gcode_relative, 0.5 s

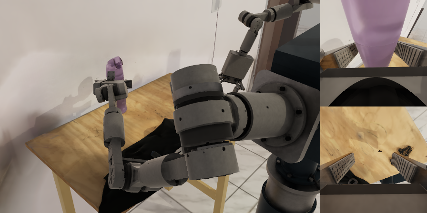R 390 -279 67, 19 24 -95, -62 -72 -31, 78. L 700 44 143, 65 -67 -37, -72 -70 0, 75. Camera -205 710 750, 58 -60 -55, -72 -70 0

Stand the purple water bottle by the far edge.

T1 G91 G1 X0.0 Y0.0 Z0.0 A0.0 B0.0 C0.0 S80.1
T2 G91 G1 X-7.9 Y7.3 Z1.5 A-0.1 B-0.1 C0.0 S80.2
